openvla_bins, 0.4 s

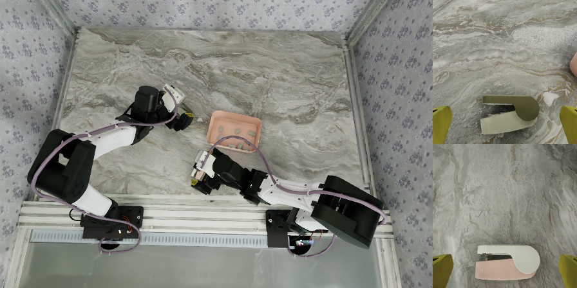R -50 81 873, -70 -13 70, 44 -85 28, 88. L -127 -130 932, 55 -32 77, 70 67 -23, 89. Camera 909, 0 -31 -95

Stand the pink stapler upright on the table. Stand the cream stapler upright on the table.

123 128 140 127 129 129 254 135 130 143 127 128 131 241
